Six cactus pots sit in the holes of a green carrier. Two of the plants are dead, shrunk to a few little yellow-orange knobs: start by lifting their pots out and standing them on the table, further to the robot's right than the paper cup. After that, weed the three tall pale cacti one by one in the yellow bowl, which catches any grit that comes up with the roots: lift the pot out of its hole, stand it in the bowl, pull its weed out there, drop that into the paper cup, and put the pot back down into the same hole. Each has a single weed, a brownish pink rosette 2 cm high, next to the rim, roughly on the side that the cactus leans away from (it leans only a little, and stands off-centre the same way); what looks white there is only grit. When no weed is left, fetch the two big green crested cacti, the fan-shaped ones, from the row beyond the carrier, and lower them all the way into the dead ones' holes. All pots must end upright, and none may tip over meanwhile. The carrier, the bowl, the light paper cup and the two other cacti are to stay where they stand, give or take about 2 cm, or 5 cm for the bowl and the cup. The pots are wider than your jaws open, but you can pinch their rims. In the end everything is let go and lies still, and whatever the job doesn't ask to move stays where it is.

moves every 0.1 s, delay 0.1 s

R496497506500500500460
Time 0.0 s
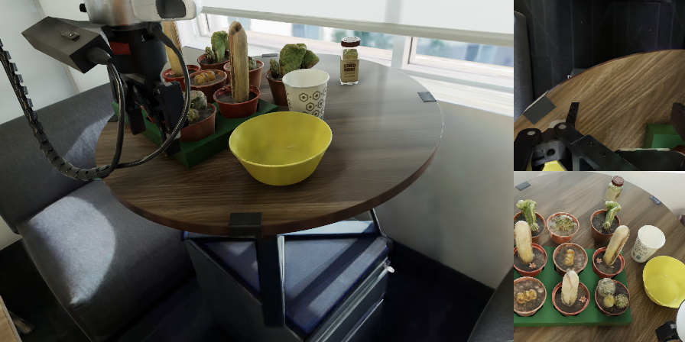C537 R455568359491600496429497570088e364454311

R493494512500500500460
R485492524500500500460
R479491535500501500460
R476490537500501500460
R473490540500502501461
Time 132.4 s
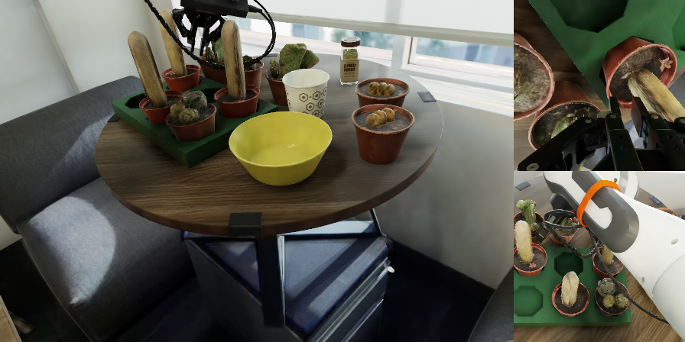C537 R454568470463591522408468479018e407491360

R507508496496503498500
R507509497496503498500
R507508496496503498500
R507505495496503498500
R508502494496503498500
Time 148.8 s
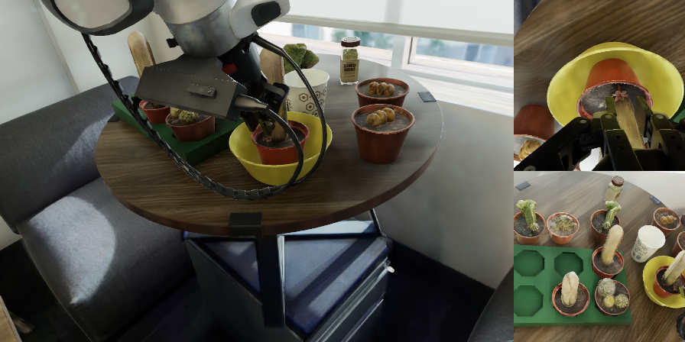C537 R494571371521592534417499556025e381457321

R502500505
R503499505
R503498505
R503498505
R503499504
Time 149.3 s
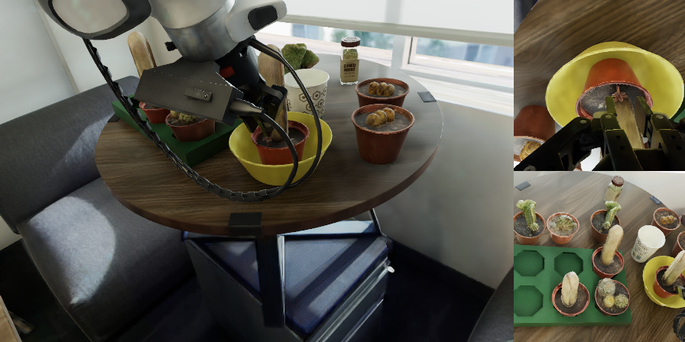C537 R494571371522591534418499557025e381457321

R502500503
hold
hold
R501501499
R501501498
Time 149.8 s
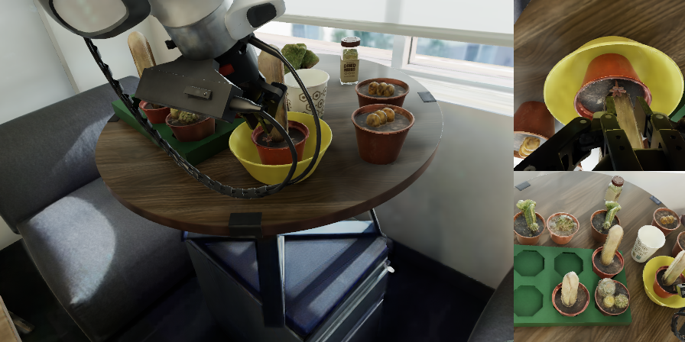C537 R494571373523591535418499557025e381457321

R501501498
R501501498
R501501499
hold
hold
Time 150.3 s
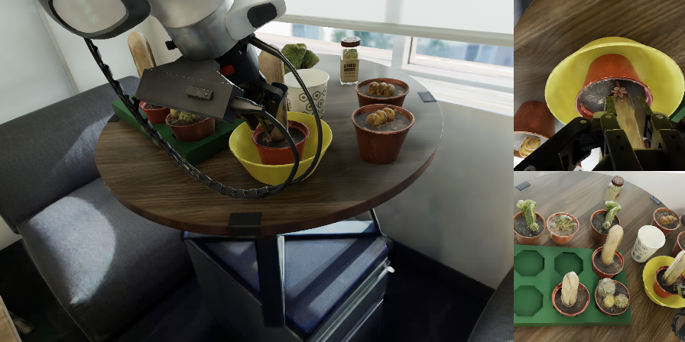C537 R494571372523591535418499557025e381457321

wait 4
R503506502
R505511504
R506514505
R507513506
R507511505
R506509505
R505508504
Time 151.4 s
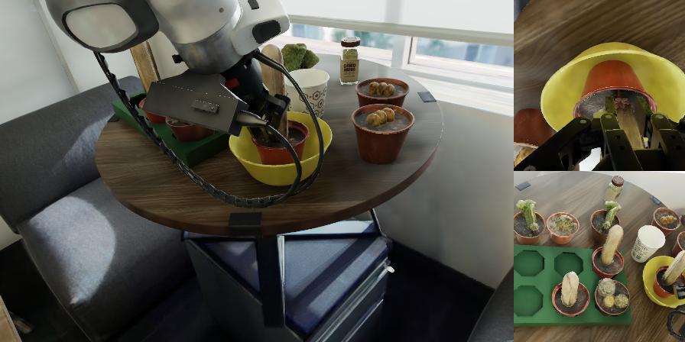C537 R495576373523591534418499557025e384458322

R505508504
R504507503
R504507503
R503505503
R503505502
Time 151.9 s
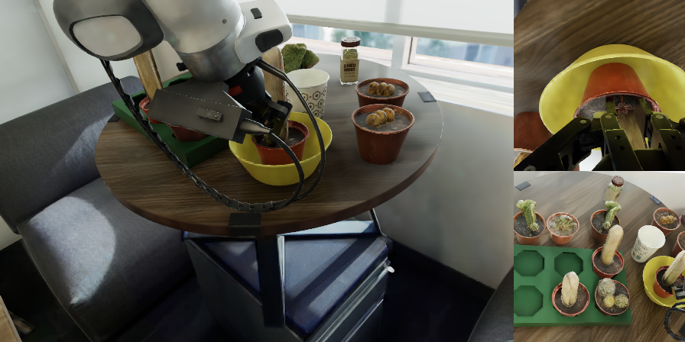C537 R496578373523591535418499557025e386459323

R502505502
R502505502
R502505502
R502505502
R502505502
R502505501
R501505501
R500504501
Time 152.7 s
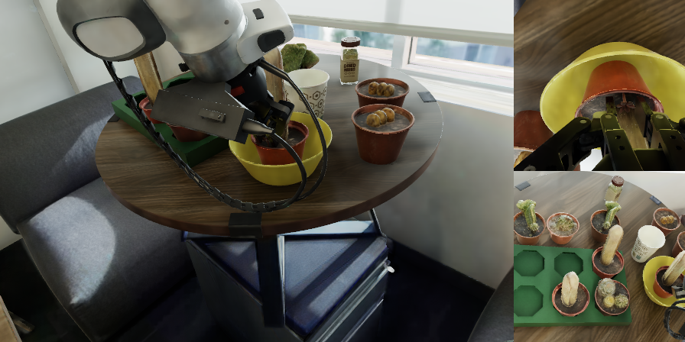C537 R496578374524591535418500557025e386459323

R498503500
hold
R499496500
R499495500
R499495500
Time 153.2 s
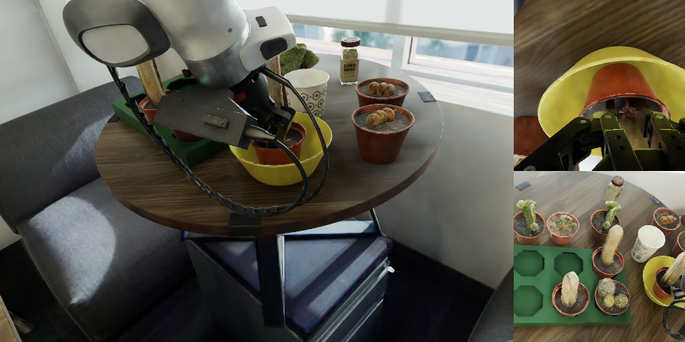C537 R496580374523591535418499557025e388460324

R499495500
R499495500
R499495500
R499496499
R499498499
R498500499
R498501499
R497501499
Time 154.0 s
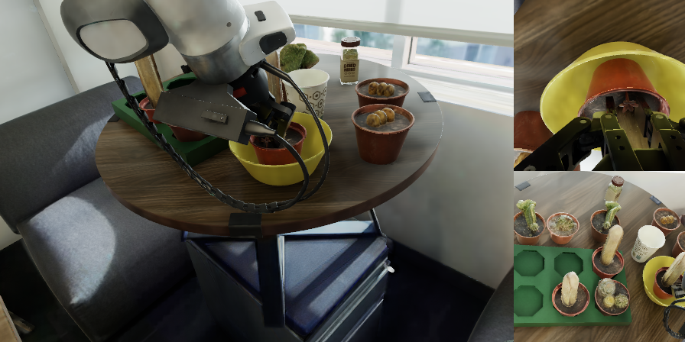C537 R497579374524591535418500557025e387460323

R497501499
R497501500
R498501500
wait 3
R499499500500500500474
R500499500499500500474
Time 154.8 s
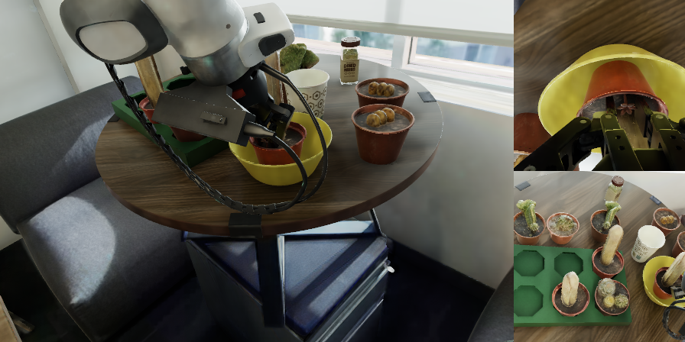C537 R496579374523591535418500557024e387460323

R500500500499500500477
R500500500499500500486
R500501499499500500494
R500501499499500500494
R500501499499500500494
hold
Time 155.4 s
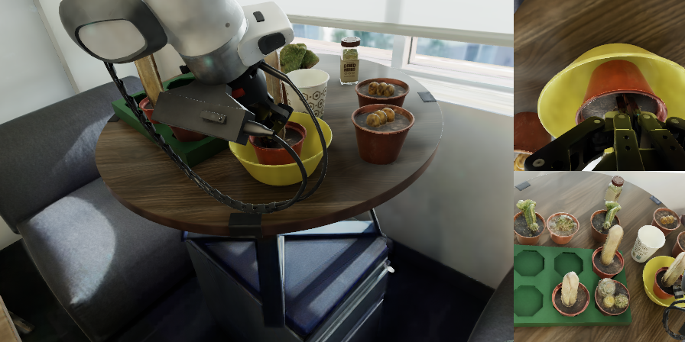C537 R496579374523591535417500556006e387460323

hold
hold
hold
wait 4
R500496499
R500491499
